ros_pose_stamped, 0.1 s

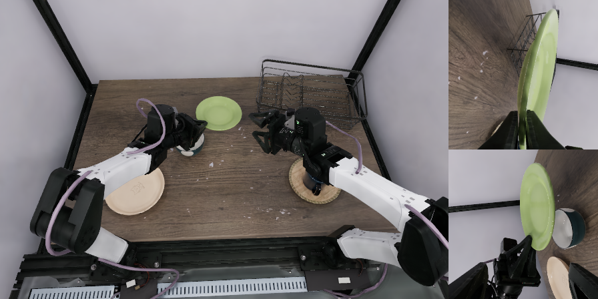R 328 -84 235, 67 66 -33, -24 -22 -94, 62. L 380 69 177, 63 -67 -40, 30 -27 92, 5. Camera -152 34 860, 54 -3 -84, -5 -100 1
right_pose: {position: {x: 0.3277, y: -0.0837, z: 0.2347}, orientation: {x: -0.749, y: 0.320, z: -0.221, w: 0.536}}
right_gripper: {position: 0.0619}
left_pose: {position: {x: 0.3801, y: 0.0685, z: 0.1766}, orientation: {x: 0.772, y: 0.321, z: 0.194, w: 0.513}}
left_gripper: {position: 0.0053}

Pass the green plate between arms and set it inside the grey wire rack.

right_pose: {position: {x: 0.3278, y: -0.0837, z: 0.2347}, orientation: {x: -0.749, y: 0.320, z: -0.221, w: 0.536}}
right_gripper: {position: 0.0627}
left_pose: {position: {x: 0.3734, y: 0.0620, z: 0.1939}, orientation: {x: 0.760, y: 0.301, z: 0.210, w: 0.537}}
left_gripper: {position: 0.0000}
